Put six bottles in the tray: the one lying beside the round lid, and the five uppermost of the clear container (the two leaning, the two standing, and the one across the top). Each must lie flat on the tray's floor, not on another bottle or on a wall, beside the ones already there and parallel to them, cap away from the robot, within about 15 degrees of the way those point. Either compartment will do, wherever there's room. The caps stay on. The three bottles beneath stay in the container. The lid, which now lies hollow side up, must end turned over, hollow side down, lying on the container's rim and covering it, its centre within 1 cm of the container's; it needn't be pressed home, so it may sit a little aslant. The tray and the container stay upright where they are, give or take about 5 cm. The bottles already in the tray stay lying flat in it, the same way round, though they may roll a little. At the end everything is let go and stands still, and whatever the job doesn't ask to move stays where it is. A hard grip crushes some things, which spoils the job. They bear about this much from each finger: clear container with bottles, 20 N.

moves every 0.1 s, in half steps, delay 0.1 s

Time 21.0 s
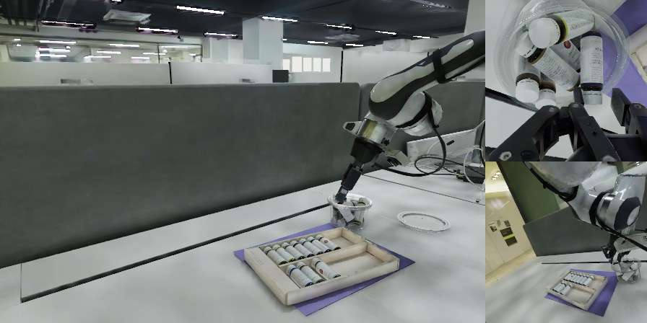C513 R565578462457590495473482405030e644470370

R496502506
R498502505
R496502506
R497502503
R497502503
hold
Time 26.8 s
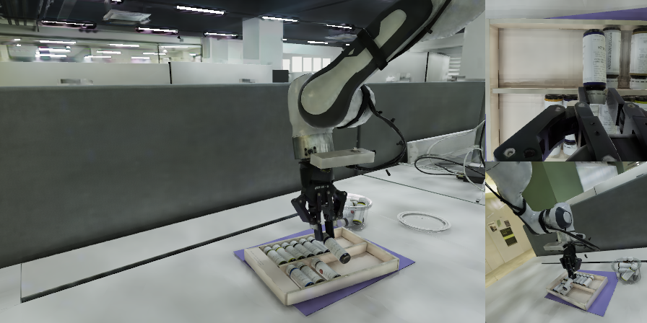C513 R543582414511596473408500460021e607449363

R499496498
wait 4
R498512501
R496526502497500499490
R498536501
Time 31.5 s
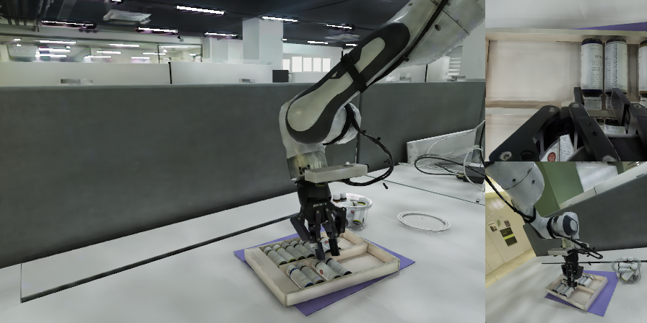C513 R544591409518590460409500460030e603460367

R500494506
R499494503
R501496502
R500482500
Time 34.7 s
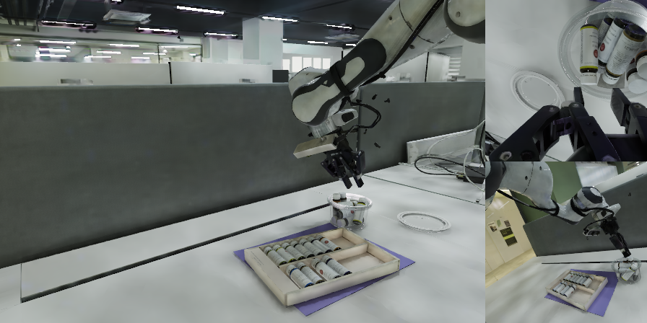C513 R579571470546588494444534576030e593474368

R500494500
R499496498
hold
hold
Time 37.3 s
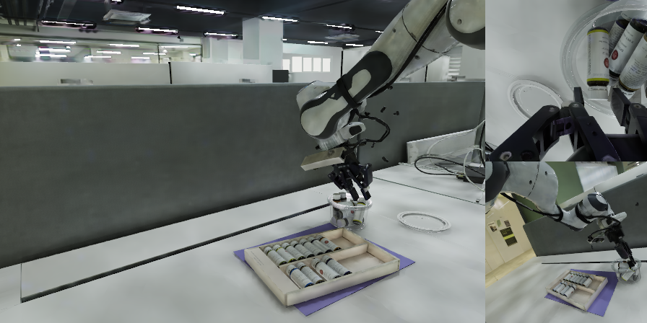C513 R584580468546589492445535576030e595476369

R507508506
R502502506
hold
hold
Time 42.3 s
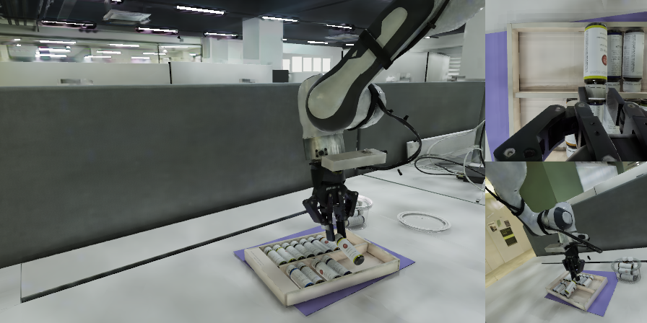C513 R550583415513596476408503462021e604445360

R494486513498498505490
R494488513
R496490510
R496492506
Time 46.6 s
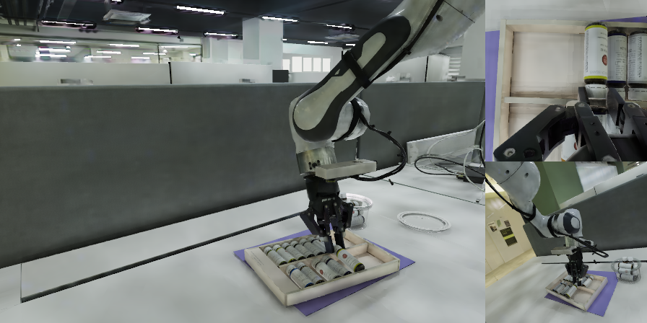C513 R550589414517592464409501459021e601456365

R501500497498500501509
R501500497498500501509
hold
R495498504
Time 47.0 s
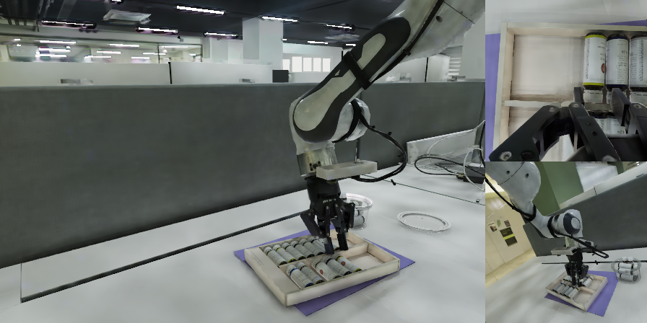C513 R550590413518591463409501458030e601456365

R496496506
R496496506
R497498503
hold
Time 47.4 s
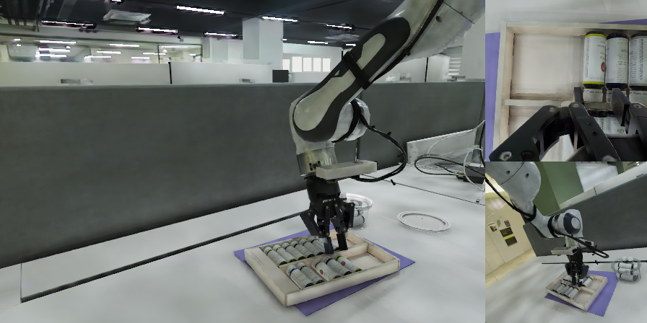C513 R550590414517591463409500459030e601456365

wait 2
R498484501
R499470503502502499500
R505454524514512488500
R514440544528524474500
R522440571547540457500
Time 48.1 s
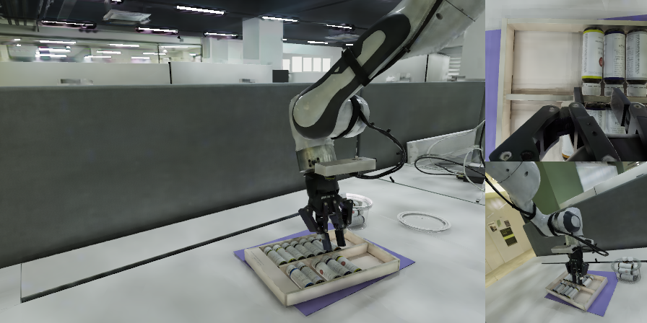C513 R549587416516592465408501461030e601455364

R529444594564550444500
R529450605575554440500
R527456610582558441500
R527458614587558448500
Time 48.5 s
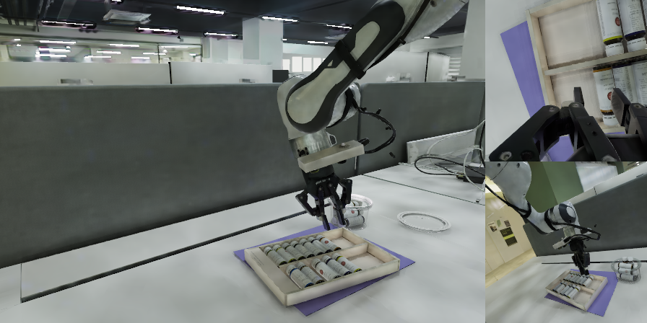C513 R553580429532593484405530488030e594452360

R528460618592558454500
R528460622596556459500
R527466625598554465500
R523470627602550469500
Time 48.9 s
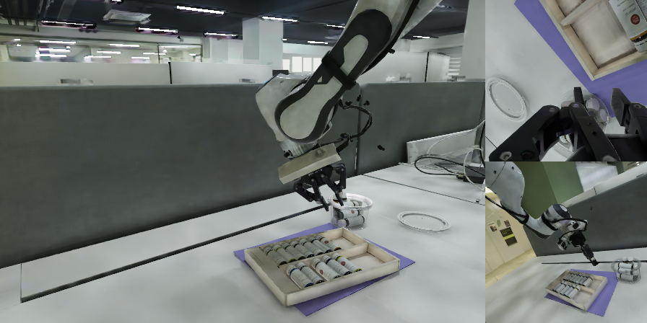C513 R557574445552585511417546531030e583454355

R523470627604546473500
R519472622601540477500
R514470615598536482500
R508476594580526485500
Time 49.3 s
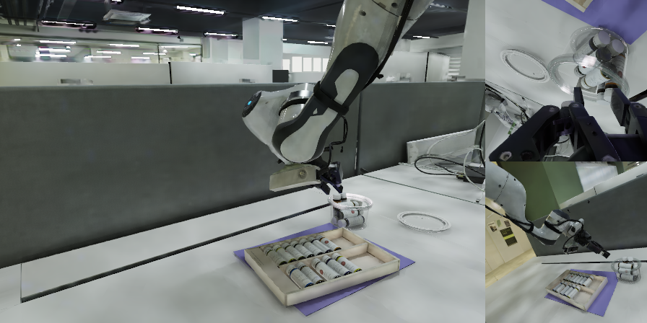C513 R561569461566567533434531568030e574462353

R502480575565516489500
R499486550542508492500
R496488532526504494500
R496488521517502495500
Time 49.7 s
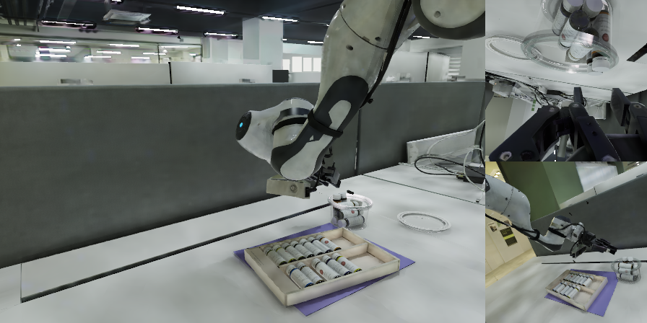C513 R563568470572554543442514580030e570471353

R495486515513500495500
R498488512511500495500
R499490509509498494500
R499494507507498495500
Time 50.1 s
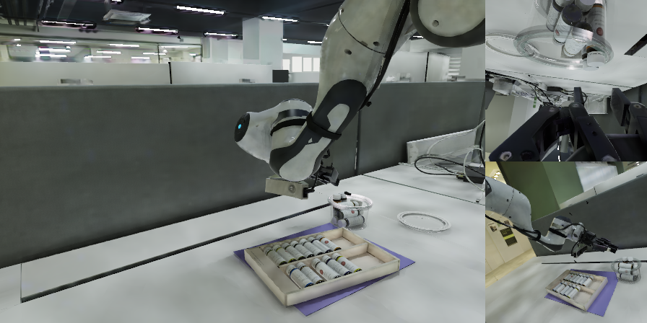C513 R562567471573552545443511581030e570473353

R499498503
hold
hold
hold
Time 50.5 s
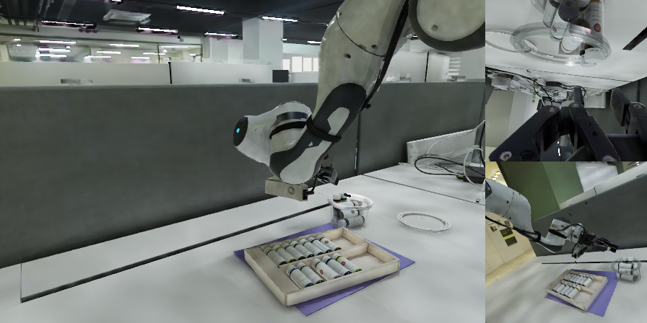C513 R562567472573550546442510581030e569474353

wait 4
R509512505
R515522509498502501500
R520534513
R525542518
R523544519
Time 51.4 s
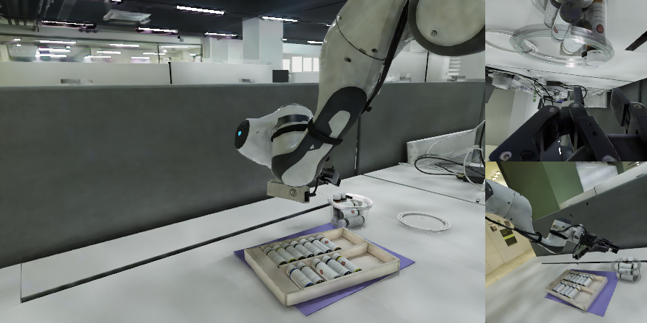C513 R564568472574549546443510581030e569475353

R519542520
R512534519
R508530519
R505526517500498506500
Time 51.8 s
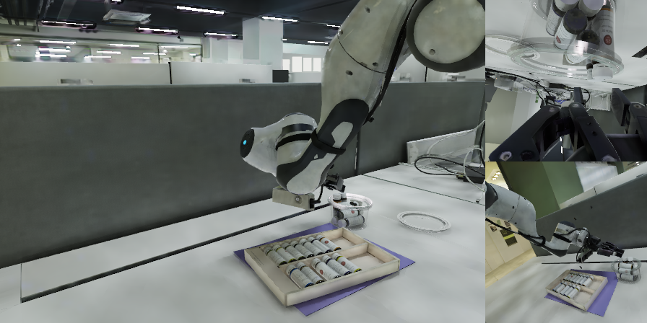C513 R568573474575548545444512582030e570479355

R502522516500498506500
R502520514500498506500
R501518513500498506500
R498516512500498506500
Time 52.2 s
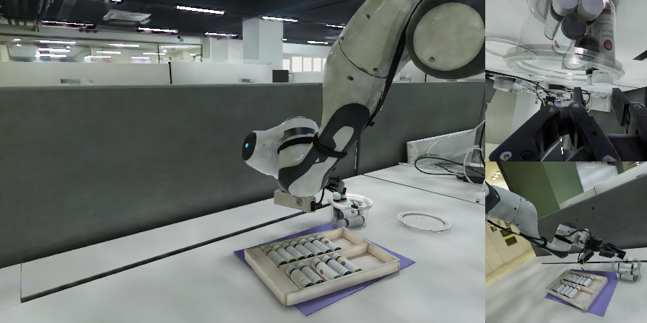C513 R569575474575548545444511582030e571481356

R498514512500498506500
R498512512
R498512512
R497512510
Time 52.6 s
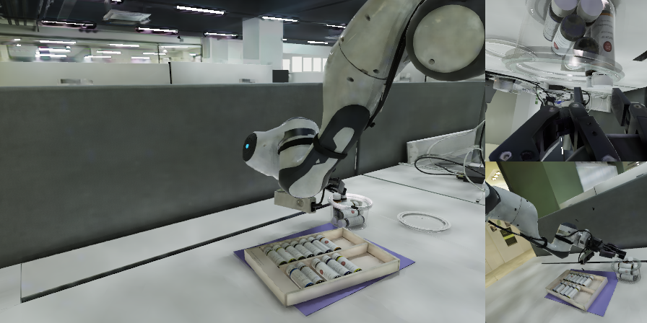C513 R569575475575548545444511582030e571481356

R499510509
R500508504
R498504501
hold
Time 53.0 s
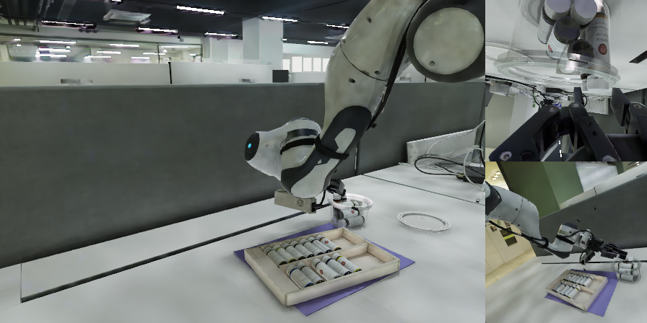C513 R569577476574550546443510582030e571482356

R497500497
R497500497
R498502496
R498502496
R498502496
R498502496
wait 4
R502498499499500498470
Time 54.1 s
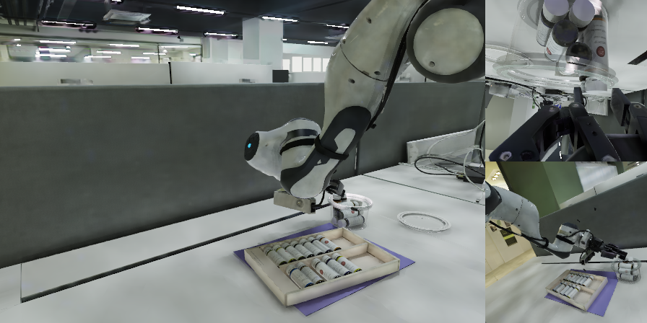C513 R568577476573550546443509581030e571482357

R502498499499500498470
R502498499499500498473
R502498499499500498479
R502498499499500498479
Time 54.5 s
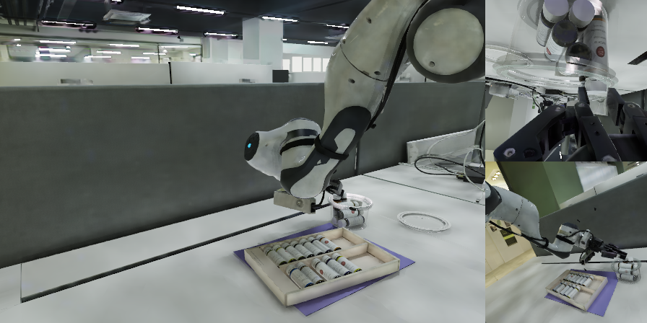C513 R568577476573550546443509582021e571482356

R502498499499500498479
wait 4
R501494497
R500490496
R500482494
R499474492
R498462490
R497450488
R497434486
R498424484
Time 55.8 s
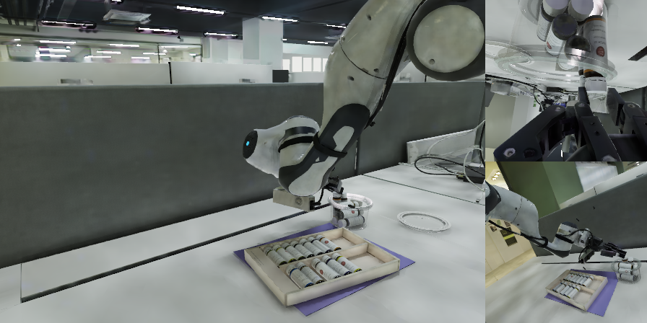C513 R568574476574550545443509582021e571480356

R496400484
R494380485
R489374479486494502490
R485376469474492504490
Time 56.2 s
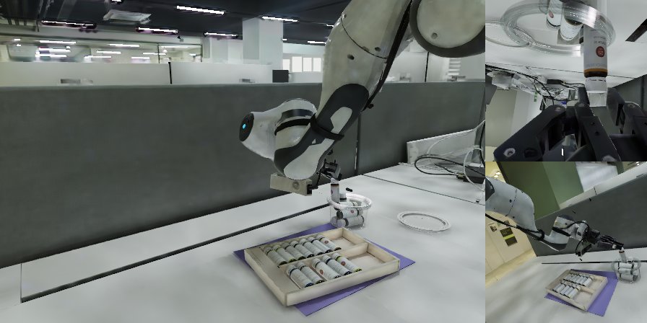C513 R566563476574550545443509582021e571474355

R480418445444480510490
R474460426417470514490
R476504413399458522490
R477528410394450526490
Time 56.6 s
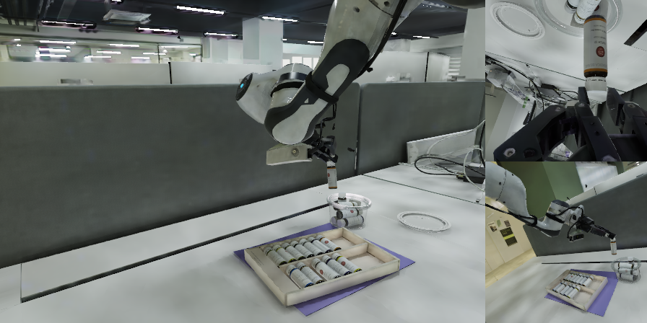C513 R561552472568563537436528571021e575463354

R478542409395440534490
R477546410398436537490
R473546412403430543490
R469544413410428549490
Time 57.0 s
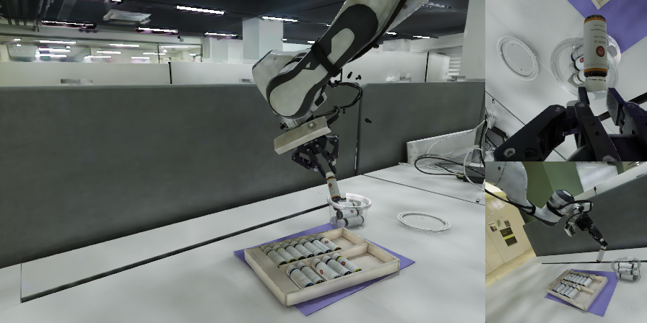C513 R557559460550586512415545529021e584457358

R468546411417426555490
R467548414423426559490
R471574428437436553490
R475598443452448547490
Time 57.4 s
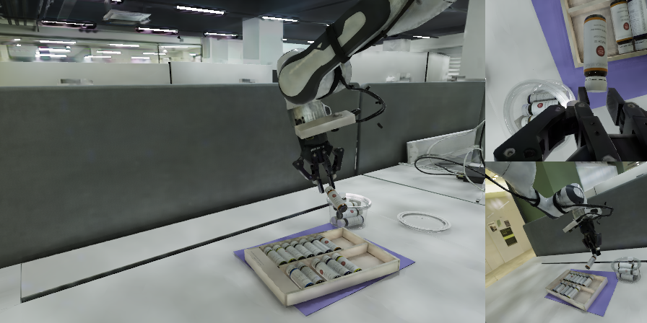C513 R553567448525596484405522480021e594458363

R479596465472468531490
R480584482486482519490
R480550499496492510490
R480520508501496508490
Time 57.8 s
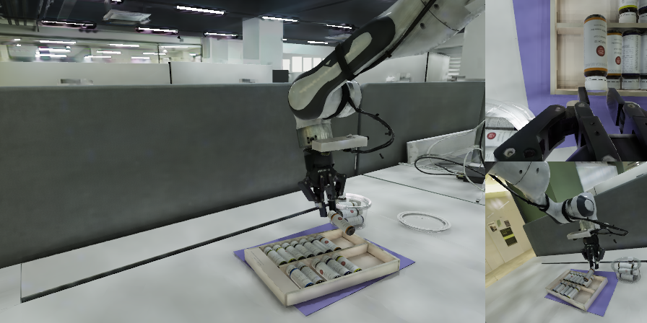C513 R552581441515594470408502461021e599465368

R482500514504498505490
R486490514506500504490
R487490512506500504490
R490494508
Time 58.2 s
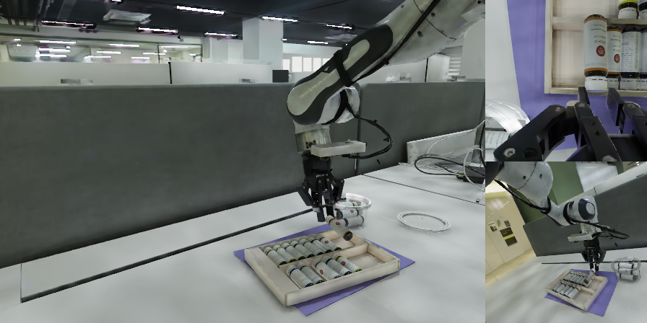C513 R551583441514594470408501460021e599467368

R494496507
R497496503
hold
R501496497
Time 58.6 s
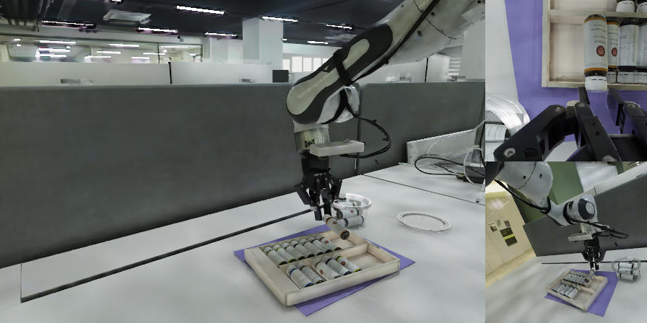C513 R550583442512595472408500460021e599467368

R503496497
R503496497
R504496494
R504498494
R504498494
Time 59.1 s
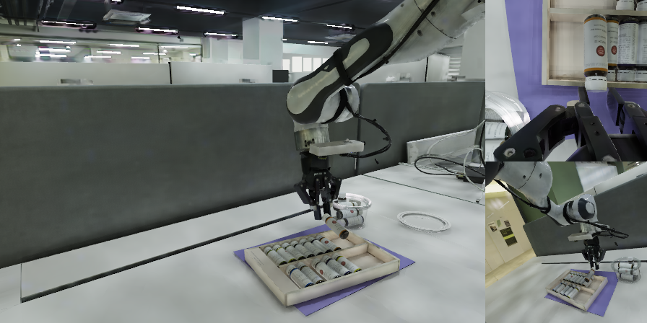C513 R550583443512595472408500460021e599467368

R503500497
hold
hold
hold
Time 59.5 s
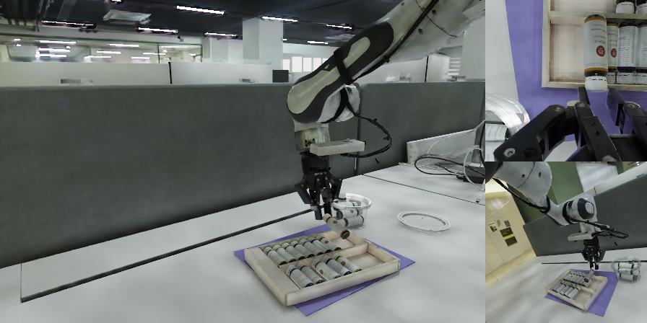C513 R550582442513595472408500460021e599466368

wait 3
R501510502499502498490
R502520506
R503530503497502499490
R503538501
R502540499495502498490
R501538497
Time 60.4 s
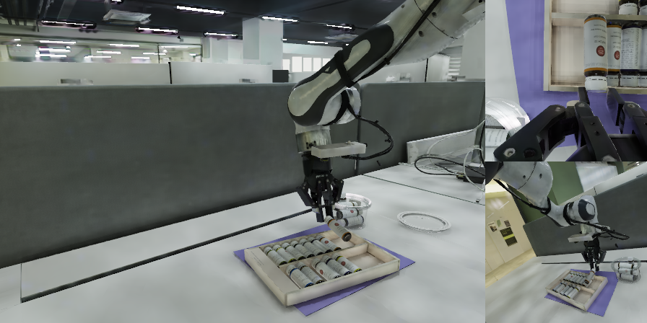C513 R551584441513595471408500460021e599467368

R500528500
R499520503
R499514503
R499512503
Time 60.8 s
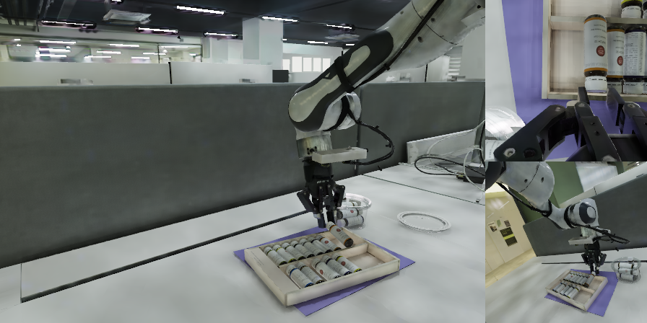C513 R551587440513594469408500460021e599468369

R499512503
R499512503
R499512503
R499510503
R499510503
R499510503
R499508503
R499506503
R499506503
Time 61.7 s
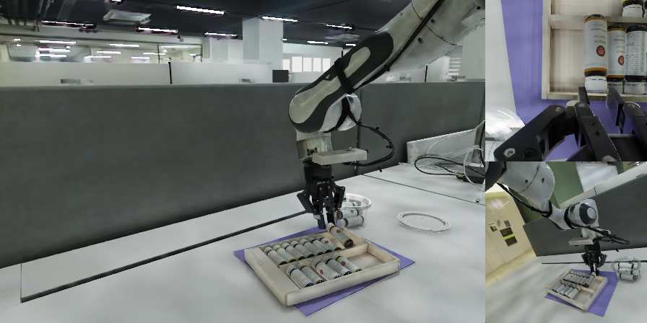C513 R552588440513594470408500460021e599469369

R499506503
R499504503
hold
hold
hold
